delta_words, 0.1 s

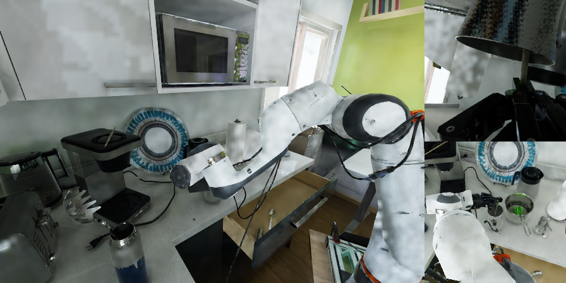R -14 375 732, 22 31 93, -96 24 15, 6. Camera 565, 0 36 93, 100 -1 0

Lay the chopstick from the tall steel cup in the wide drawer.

R left 2 up 42 away 5 tipaway 0 close 6
